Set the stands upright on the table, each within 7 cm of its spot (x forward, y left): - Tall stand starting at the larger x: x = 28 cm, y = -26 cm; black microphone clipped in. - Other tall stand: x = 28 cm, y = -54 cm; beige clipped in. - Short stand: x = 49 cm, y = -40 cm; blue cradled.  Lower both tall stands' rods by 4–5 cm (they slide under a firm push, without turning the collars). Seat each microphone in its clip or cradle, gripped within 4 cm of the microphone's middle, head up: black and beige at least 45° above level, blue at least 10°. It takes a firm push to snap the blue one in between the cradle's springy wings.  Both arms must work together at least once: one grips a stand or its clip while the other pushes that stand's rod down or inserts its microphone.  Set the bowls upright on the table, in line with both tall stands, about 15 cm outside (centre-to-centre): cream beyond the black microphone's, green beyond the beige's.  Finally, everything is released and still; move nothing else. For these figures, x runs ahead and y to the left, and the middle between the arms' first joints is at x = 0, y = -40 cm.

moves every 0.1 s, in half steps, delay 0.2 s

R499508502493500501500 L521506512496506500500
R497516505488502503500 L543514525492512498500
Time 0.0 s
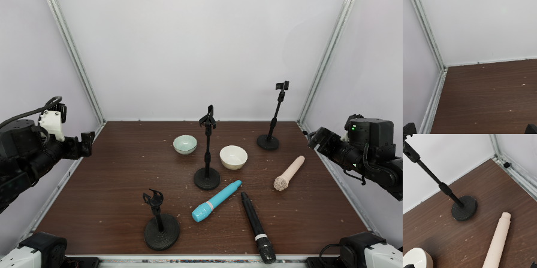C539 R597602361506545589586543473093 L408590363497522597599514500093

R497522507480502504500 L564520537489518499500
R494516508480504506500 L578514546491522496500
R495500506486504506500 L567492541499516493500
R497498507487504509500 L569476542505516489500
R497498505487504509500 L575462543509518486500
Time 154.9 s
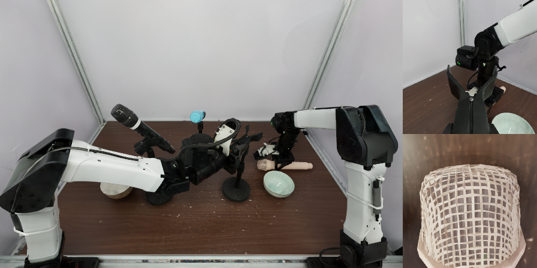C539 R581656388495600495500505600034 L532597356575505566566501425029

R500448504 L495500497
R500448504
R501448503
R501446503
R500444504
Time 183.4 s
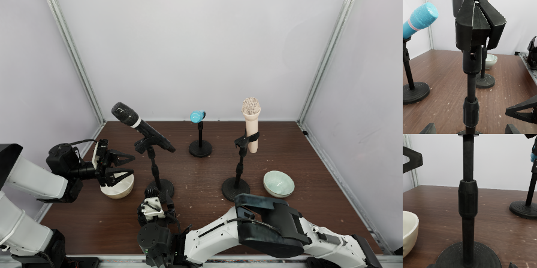C539 R464637341480500598598498520059 L443618354598498519519499402059

R497516501501498494500 L498496495
R497516501501498494500 L497496496
R499516502499498493500 L497496496
R498516499499498493500 L496496498
R498516499499498493500
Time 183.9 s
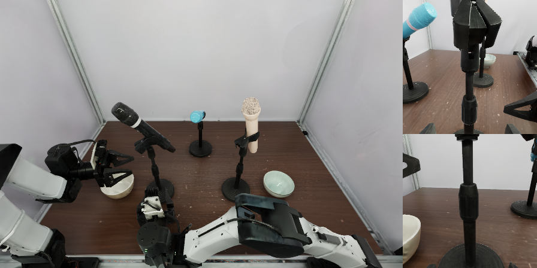C539 R464637341480500598598500520059 L443617353598498518518499402059

R499516502501498494500
R500514500
R500512500
R500508500
hold
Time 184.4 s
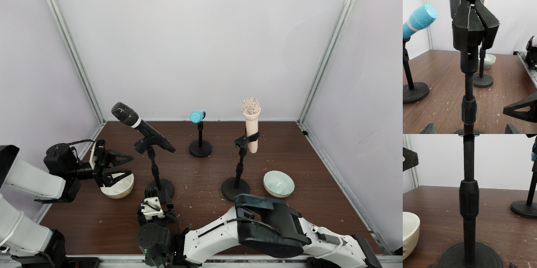C539 R464638341480500598598498520059 L442617353598498518518500402059

hold
hold
hold
hold
hold
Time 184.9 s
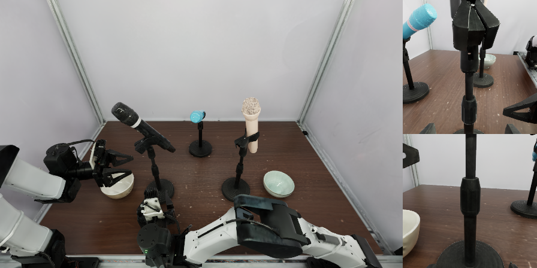C539 R464638341480500598598497520059 L442617353598498518518499402059

hold
hold
hold
hold
hold
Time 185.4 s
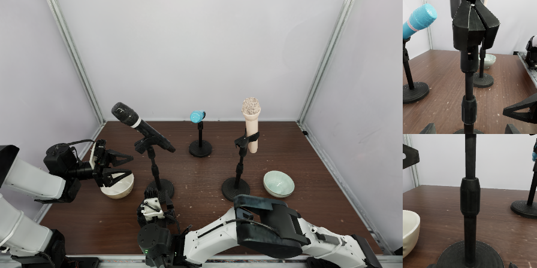C539 R464638341480500598598498520059 L442617353598498518518499402059

hold
hold
hold
hold
hold
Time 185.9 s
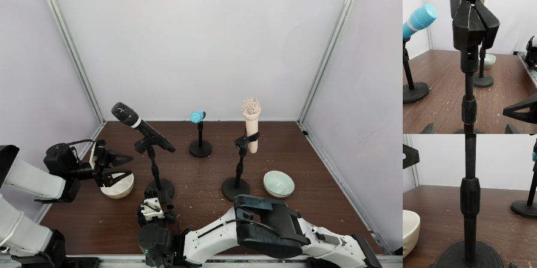C539 R464638341480500598598498520059 L442617353598498518518499402059

hold
hold
hold
hold
hold
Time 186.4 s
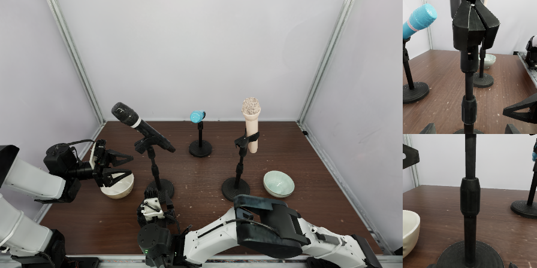C539 R464638341480500598598498520059 L442617353598498518518499402059

done
